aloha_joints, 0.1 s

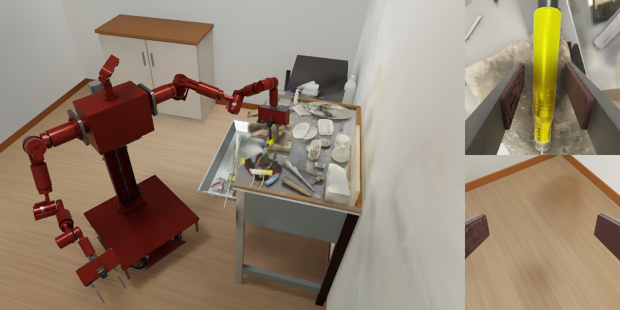R joints 112 -78 -84 -78 16 53 -10, 611 -405 -232, 75 0 -66, 0 -100 1, 94. L joints -153 -51 109 -69 -50 113 74, 563 614 50, 21 -11 -97, -96 -22 -18, 35. Torso joints 560. Base. Head 47 37. Camera 1457 -477 1142, -56 50 -66, 67 75 0
[-2.674, -0.885, 1.897, -1.205, -0.875, 1.973, 1.298, 0.37, 1.963, -1.369, -1.474, -1.359, 0.278, 0.928, -0.174, 1.00, 0.560, 0.000, 0.000, 0.000, 0.819, 0.645]

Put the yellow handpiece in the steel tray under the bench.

[-2.664, -0.884, 1.892, -1.212, -0.875, 1.970, 1.298, 0.37, 1.963, -1.369, -1.474, -1.359, 0.278, 0.928, -0.174, 1.00, 0.560, 0.000, 0.000, 0.001, 0.818, 0.645]
